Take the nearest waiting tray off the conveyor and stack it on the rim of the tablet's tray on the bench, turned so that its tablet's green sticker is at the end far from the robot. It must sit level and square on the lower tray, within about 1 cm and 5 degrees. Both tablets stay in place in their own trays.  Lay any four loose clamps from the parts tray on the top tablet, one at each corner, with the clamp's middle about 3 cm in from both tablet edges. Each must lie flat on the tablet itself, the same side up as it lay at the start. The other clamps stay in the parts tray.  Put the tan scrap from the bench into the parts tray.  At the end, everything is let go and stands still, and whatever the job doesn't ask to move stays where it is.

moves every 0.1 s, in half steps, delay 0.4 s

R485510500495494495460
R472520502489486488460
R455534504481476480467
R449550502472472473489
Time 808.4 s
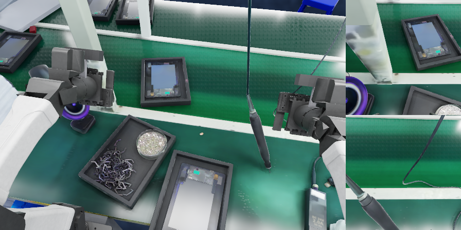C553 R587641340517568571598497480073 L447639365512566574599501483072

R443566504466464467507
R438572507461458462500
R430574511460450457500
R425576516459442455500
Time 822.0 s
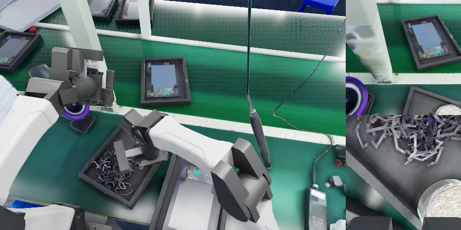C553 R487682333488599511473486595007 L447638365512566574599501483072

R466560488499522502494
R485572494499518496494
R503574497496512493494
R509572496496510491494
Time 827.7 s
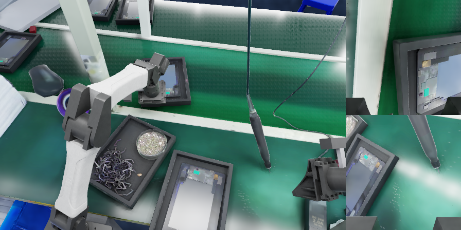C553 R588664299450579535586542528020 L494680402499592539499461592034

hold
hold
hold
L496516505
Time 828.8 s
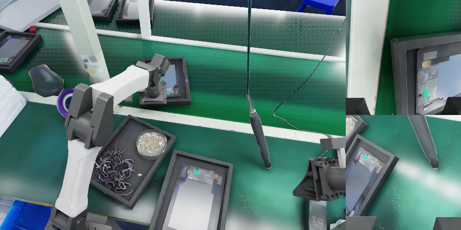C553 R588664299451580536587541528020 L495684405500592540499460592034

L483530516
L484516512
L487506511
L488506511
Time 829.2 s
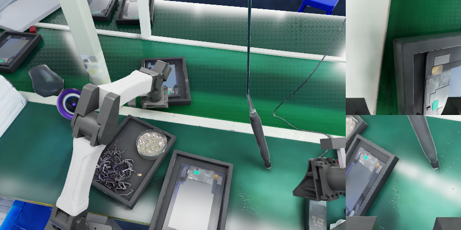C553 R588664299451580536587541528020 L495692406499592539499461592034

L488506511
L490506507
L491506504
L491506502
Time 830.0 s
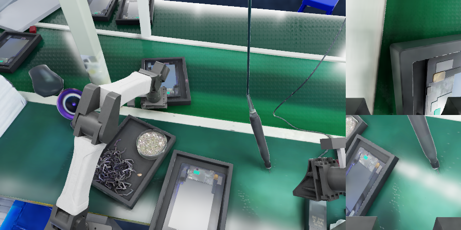C553 R588664299451580536587541528020 L495693408501592539500461592034

L494506500
L494506500
L494504500
L494504500
L494504500
L494504500
L494504500
L498504499499498502466
L501502498499498502466
L505500497500500500478
L505500497502500501479
L505500497500500500479
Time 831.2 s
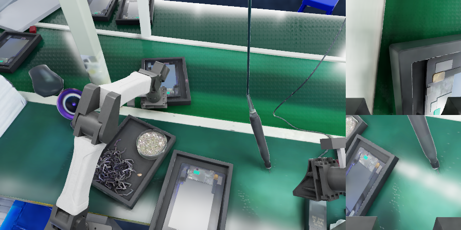C553 R588664299451580536587541528020 L494693408500592539500461592022

L503502497
L503494505
L502488515
L505472520
L506460523
L505440524507498498480
L506420523509500498481
L512398516511500497481
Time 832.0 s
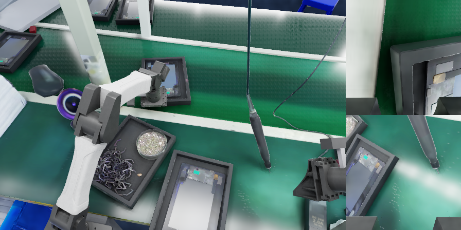C553 R588664299451580536587541528020 L494693408499593536500464593020

L522378510514502494490
L530388513517504490490
L534398520522504490490
L535404523522504488490
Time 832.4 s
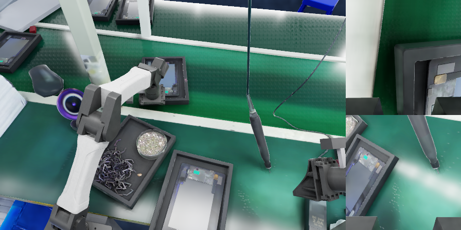C553 R588664299451580536587541528020 L491692409495595532500468595018

L535404523522504488490
L535404523522504488490
L535406523522502488490
L531414521522502490490
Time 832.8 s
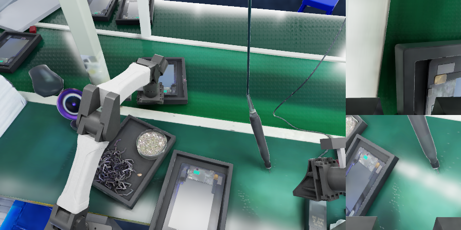C553 R588664299451580536587541528020 L490690407494595529500471596018

L521428514517502490490
L517442505512502493490
L514448502510500495490
L512456503510500495490
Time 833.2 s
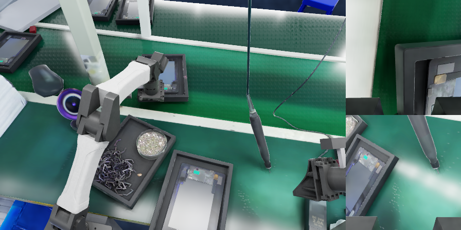C553 R588664299451580536587541528020 L492686410496594533500467594018

L505468504507500496490
L501488502
L496506499
L497518497
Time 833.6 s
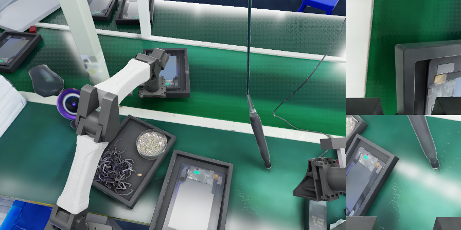C553 R588664299451580536587541528020 L494679410499592538501462592018

L497520497
L495520496
L495518496
L495518496
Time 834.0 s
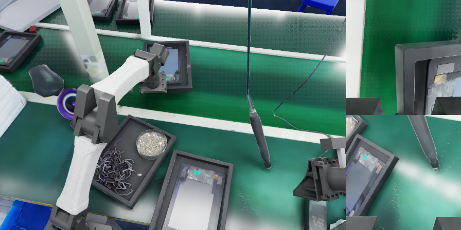C553 R588664299451580535587541528020 L494676411500592540500460592018

L495518496
L497518497
L497518495
L498516479497508503490
L498512462497514503490
L492496435499526504490
L495466424508538502490
L500438419515548498490
L503430418517552499490
L507442438513544498490
L504462437506546500490
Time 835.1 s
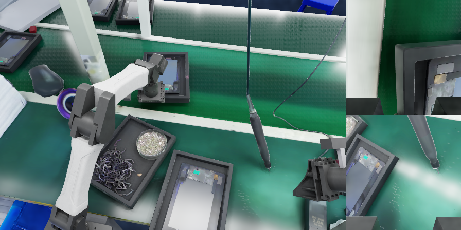C553 R588664299451580535587541528020 L491685402499593536507464593018

L496480432504550499490
L490488420502556501490
L493482417502562499490
L493474431503562497490
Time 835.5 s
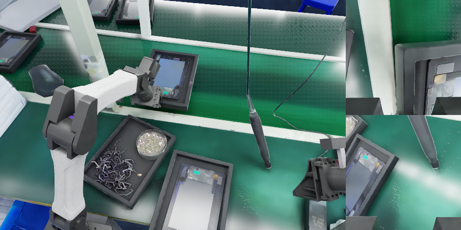C553 R588664299451580535587541528020 L490677393508590543524456587018

L492470441504562495490
L495472446504562493490
L496478443503564490490
L499482444501566490490
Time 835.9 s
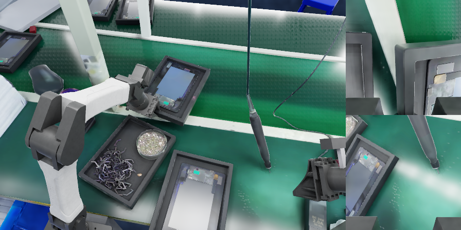C553 R588664299451580535587541528020 L486677379516591539549459577018

L500482448498568491490
L504482451499568489490
L505480454499568487490
L510474463501568484490
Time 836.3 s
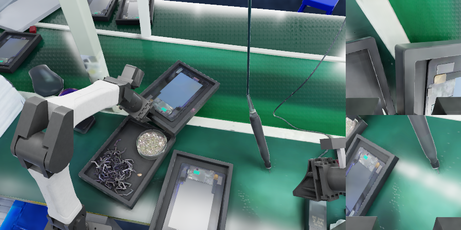C553 R588664299451580535587541528020 L482676373524591534567459562018

L514472466499568483490
L517468476499568481490
L524468490502568480490
L529478492500566479490
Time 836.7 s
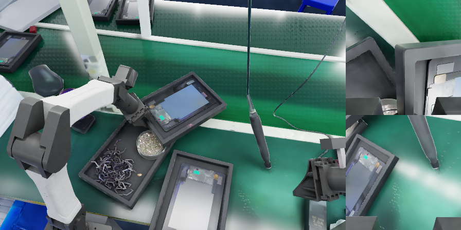C553 R588664299451580535587541528020 L479677367529592525581462545018

L529492485495566480490
L533498480491568481490
L537498479489568480490
L545494482492566477490
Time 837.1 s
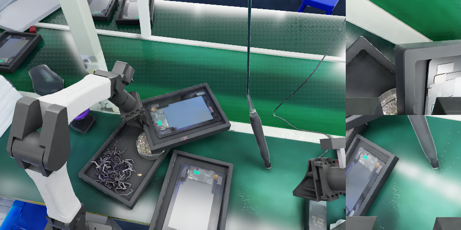C553 R588664299451580535587541528020 L477673364535592517591463517018

L547492482493566475490
L555494474491566474490
L564498466488566476490
L567500461486564477490
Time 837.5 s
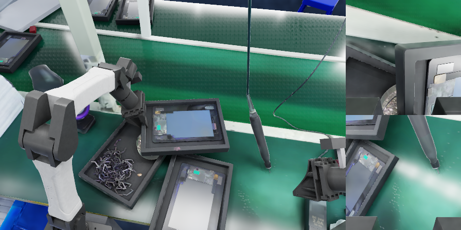C553 R588664299451580535587541528020 L477674363535594505594465493018

L567500461484564477490
L573502456484562477490
L576504451484560477490
L581506444481560478490
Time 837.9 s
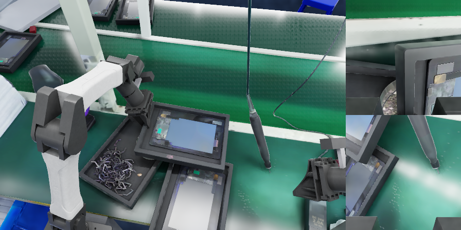C553 R588664299451580535587541528020 L480673361534594496589466470018

L580506438479558479490
L584510431480558482490
L587510423481556486490
L589510415481554488490
